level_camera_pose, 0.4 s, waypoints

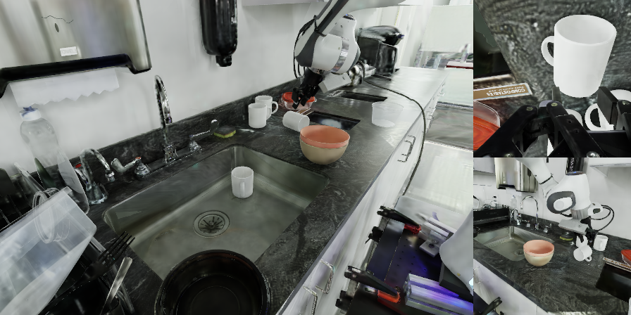R 241 316 983, -23 89 39, -81 5 -58, 42. Camera 570, -1 49 87, 100 3 0
R560579496477589539419505442042

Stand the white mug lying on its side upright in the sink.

R560579496477589539419505441046
